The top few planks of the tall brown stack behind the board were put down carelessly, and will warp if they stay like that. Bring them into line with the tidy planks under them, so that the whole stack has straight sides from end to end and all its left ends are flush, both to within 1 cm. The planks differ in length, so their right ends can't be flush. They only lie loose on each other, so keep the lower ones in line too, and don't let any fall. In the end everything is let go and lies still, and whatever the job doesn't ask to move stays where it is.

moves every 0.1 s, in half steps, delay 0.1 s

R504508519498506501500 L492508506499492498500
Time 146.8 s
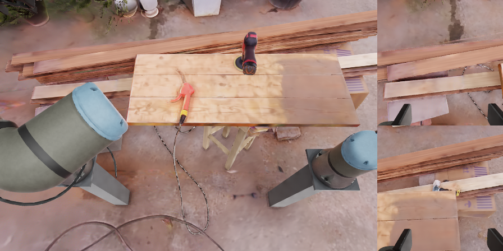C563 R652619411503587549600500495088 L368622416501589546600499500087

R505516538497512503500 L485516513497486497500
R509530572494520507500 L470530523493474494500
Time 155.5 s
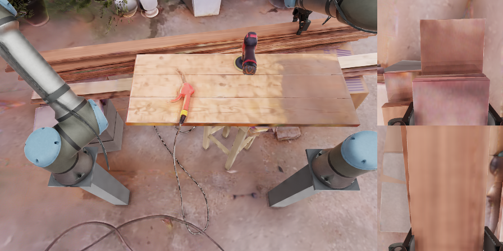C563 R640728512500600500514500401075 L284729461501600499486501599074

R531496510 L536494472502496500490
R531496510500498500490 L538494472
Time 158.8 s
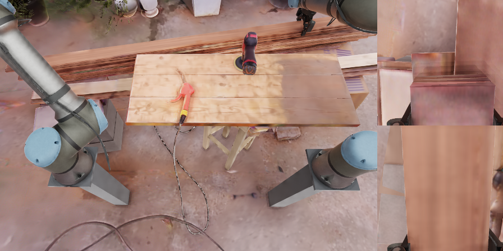C563 R645732513500600499516499401076 L290731454500600500483500599076

R462488497502502500490 L461498515
R463488499 L462498513
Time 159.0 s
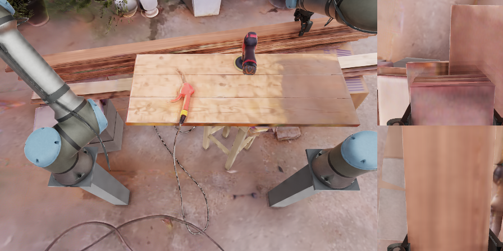C563 R642732513500600499516499401076 L286731455501600500484500599076

R463488499 L462498513500502500490
R463490499 L462498513
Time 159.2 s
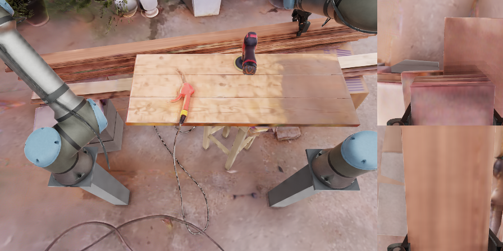C563 R639732512500600499516499401076 L283731456501600500484500599076

R463488499502502500490 L462498513
R463488499 L462498513501502502490
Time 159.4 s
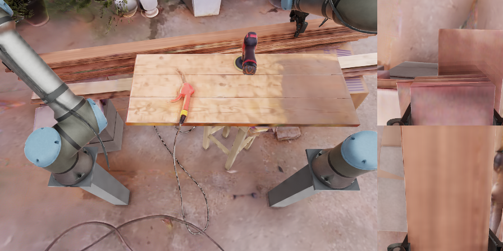C563 R636732512500600499515499401076 L280731458501600499485501599076

R463488499 L462498513
R464490497 L462498513
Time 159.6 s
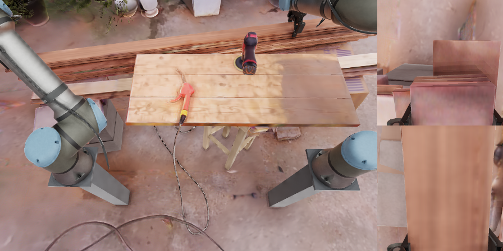C563 R633732511500600499515499401076 L276731459500600500485500599076

R463488499502502500490 L461498515
R464488497 L462498513500502500490
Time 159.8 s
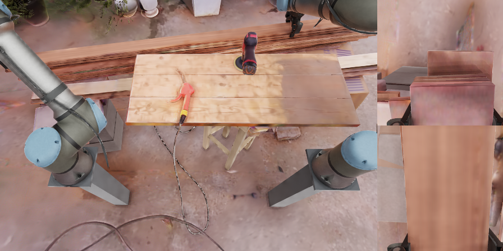C563 R630732511500600499514499401076 L273731460500600500486500599076

R469492499 L467500510
R475496500 L473502508
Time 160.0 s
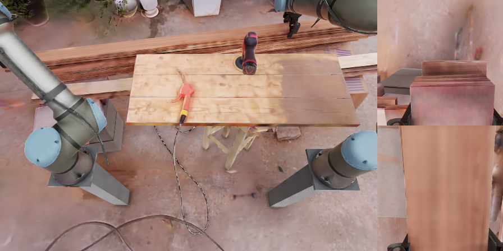C563 R626732510500600498514498401076 L269732461500600500486500599076

R486502505 L486508505
R493506504 L493508502
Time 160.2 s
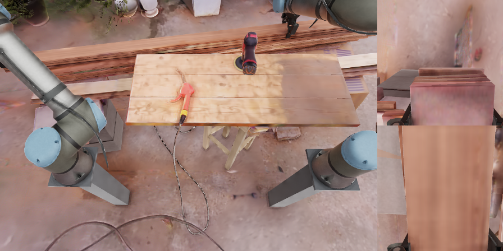C563 R625732510500600499514499401076 L268732461500600500487500599076

R497506503502502500514 L498506501500500500514
R497502503502502500512 L498504500500500500512
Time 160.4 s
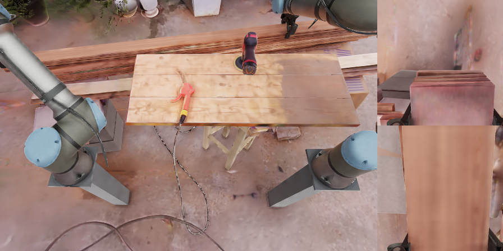C563 R624733510500600499514499401076 L267733462500600500487500599076

R497512503502500500512 L498516500500500500512
R498526501500498500505 L496528499500500500505
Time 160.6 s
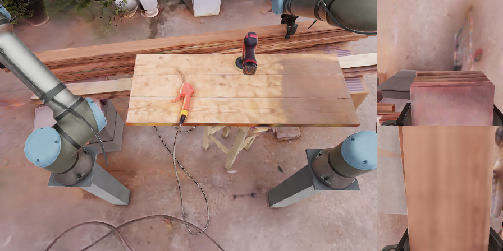C563 R624733510500600500513500401085 L267733462500600500487500599085

R498524500 L498526500
R498510500 L500512498
